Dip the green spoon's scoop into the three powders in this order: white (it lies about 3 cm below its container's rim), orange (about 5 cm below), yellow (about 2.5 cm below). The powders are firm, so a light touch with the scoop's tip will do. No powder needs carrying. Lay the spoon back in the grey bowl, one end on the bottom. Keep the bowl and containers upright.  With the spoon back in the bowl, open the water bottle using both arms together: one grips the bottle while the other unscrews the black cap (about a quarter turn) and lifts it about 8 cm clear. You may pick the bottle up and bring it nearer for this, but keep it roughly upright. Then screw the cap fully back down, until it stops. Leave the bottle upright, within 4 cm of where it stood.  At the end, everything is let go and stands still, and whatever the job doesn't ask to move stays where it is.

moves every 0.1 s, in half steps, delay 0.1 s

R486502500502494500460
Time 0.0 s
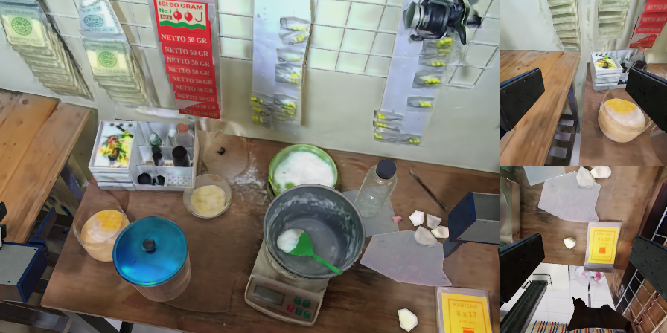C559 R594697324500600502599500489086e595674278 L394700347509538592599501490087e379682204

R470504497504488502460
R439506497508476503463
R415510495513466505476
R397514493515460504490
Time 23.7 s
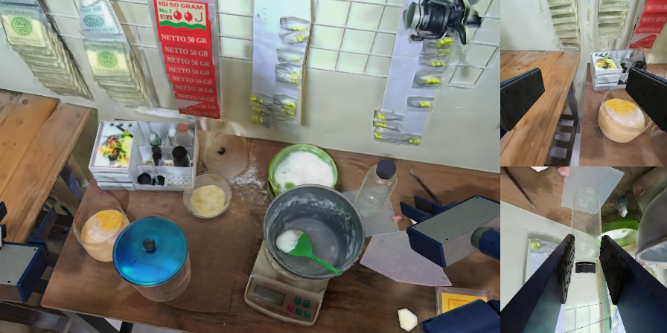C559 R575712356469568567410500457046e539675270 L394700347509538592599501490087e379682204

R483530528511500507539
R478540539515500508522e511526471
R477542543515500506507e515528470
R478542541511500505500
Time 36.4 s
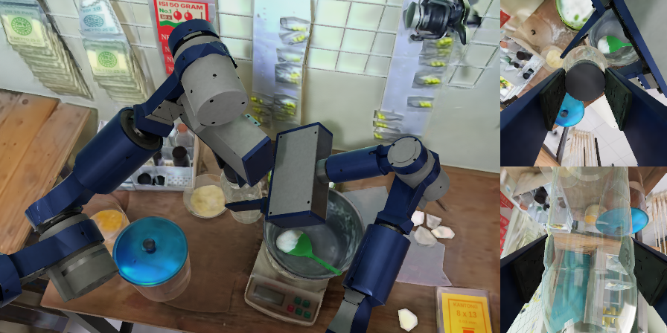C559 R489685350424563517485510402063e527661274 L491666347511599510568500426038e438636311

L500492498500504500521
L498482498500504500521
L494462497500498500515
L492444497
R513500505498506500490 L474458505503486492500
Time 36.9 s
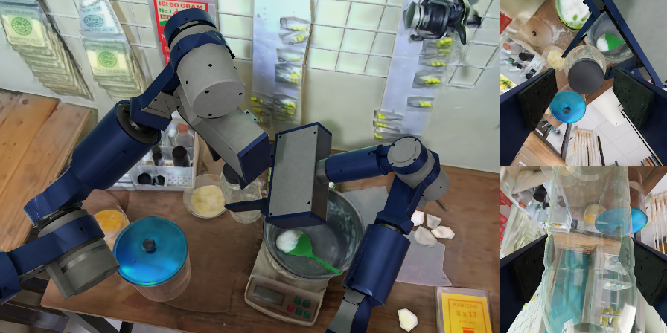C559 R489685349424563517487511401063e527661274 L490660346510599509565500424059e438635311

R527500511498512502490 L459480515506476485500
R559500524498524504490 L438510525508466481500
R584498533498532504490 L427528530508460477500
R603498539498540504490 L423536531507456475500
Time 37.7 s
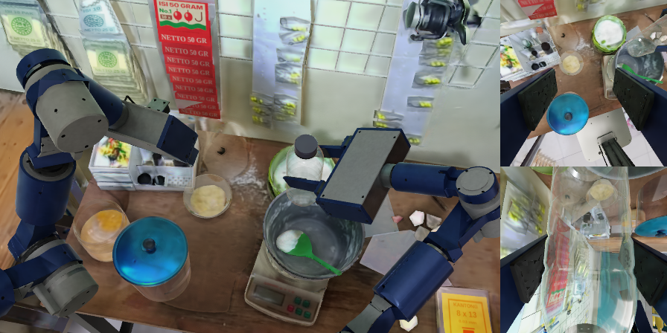C559 R521684362435559547445506417063e530664274 L465664356529591530590485460059e425657309

R615498542499544506490 L475512509501486492500
R613508540499542506490 L490506505500494496500
R611518538499540506490
R596546532498534504490
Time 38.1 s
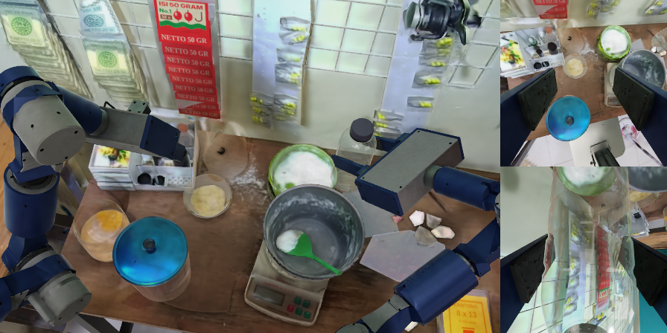C559 R545685371450557565422502438063e533665276 L461666358531589534592481467059e421662307

R583570527498530504490
R556592516498520504490
R535604508498512502490
R521608504498506500490
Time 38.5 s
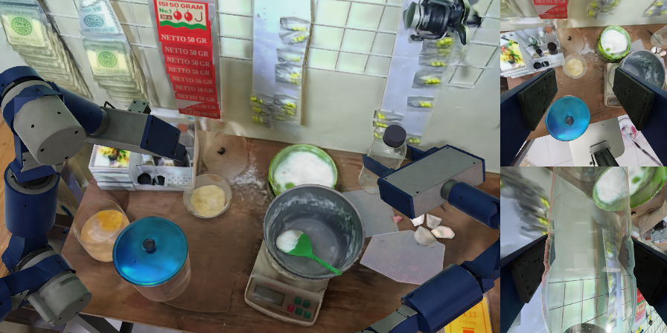C559 R561703376463556574411500455063e537670274 L461666358531589534593480468059e421662307

R517608504
R512596503500502502490
R510582501
R506558499
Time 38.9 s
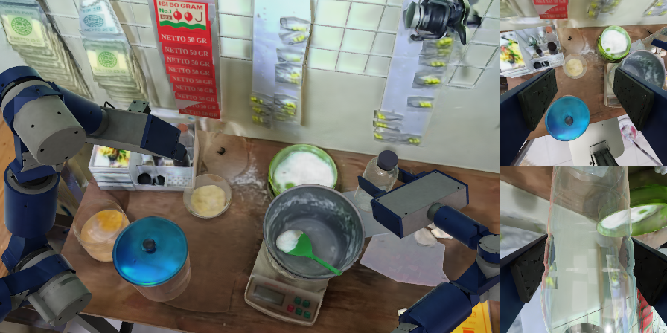C559 R563721376463556574410499456063e540675270 L461666358531589534593480468059e421662307

R504540498
R500526500
R500520500
R502510500
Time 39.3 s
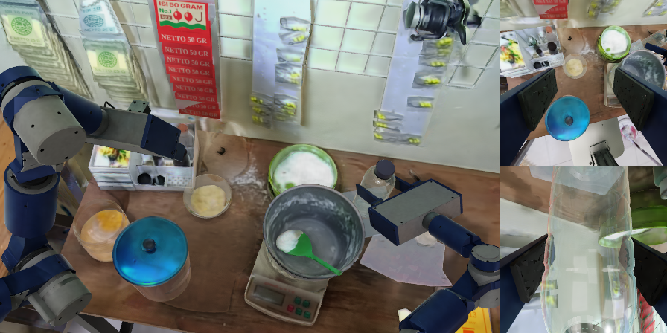C559 R563728377463556574410499456063e542677269 L461666358531589534593480468059e421662307

R502504500
hold
hold
R501500494498502500523
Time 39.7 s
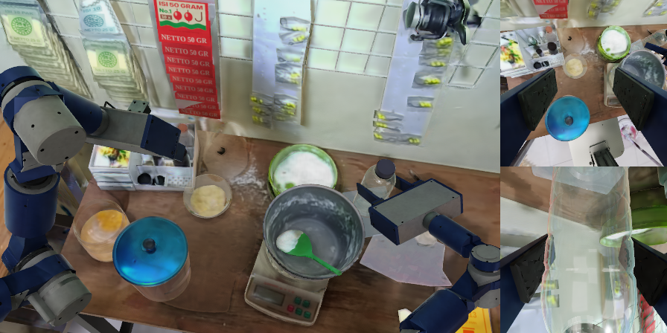C559 R564728377463555575410499456063e542677269 L461666358531589534593480468059e421662307

R503498492498502500523
R513486470500500500515
R525472449
R533458432494500497500
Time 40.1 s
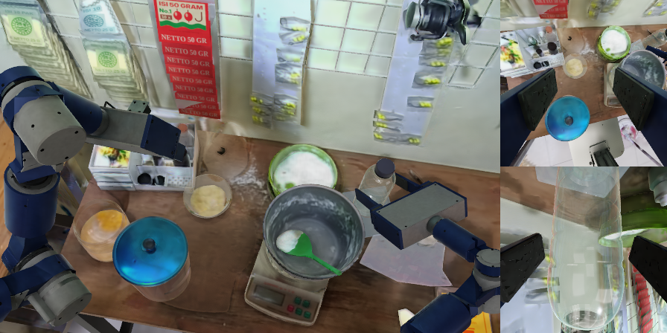C559 R566725371463556575410500456085e541678267 L461666358531589534593480468059e421662307

R536446422487502493500
R531446432485502492500
R526452445483500492500e514510496
R518466464487500495500e520512496
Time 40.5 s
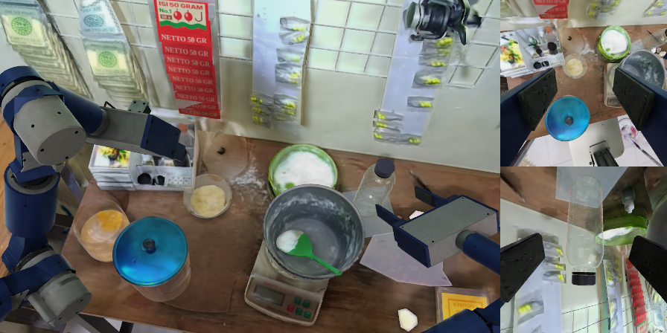C559 R573715357467565568410499457085e540679265 L461666358531589534593480468059e421662307

R512480477493500495500
R505494489
R502498498
hold
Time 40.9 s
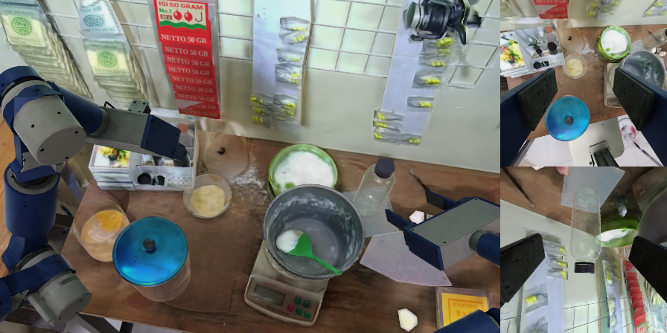C559 R574711354469567567410501457085e542680265 L461666358531589534593480468059e421662307

hold
hold
hold
hold
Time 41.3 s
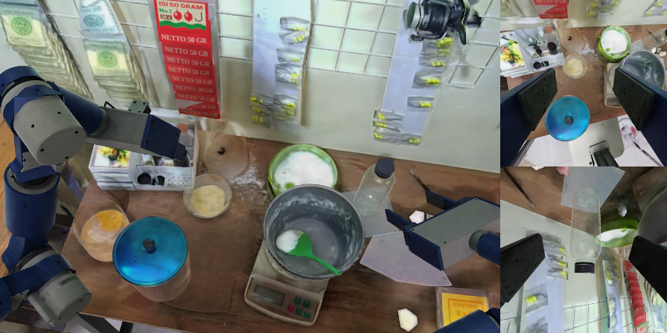C559 R574711354469567567410500457085e542680265 L461666358531589534593480468059e421662307

hold
hold
hold
hold
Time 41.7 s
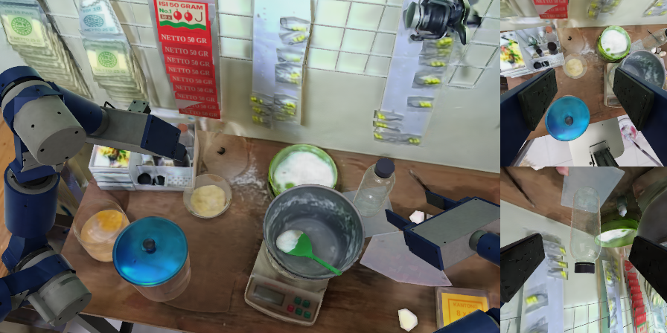C559 R574711354469568567410500457085e542680265 L461666358531589534593480468059e421662307

hold
hold
hold
hold
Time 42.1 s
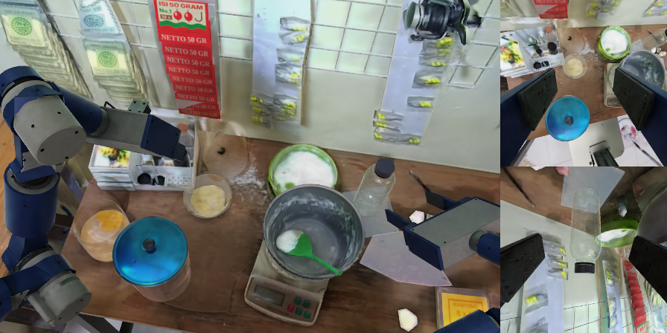C559 R574711354469568567410500457085e542680265 L461666358531589534593480468059e421662307

done
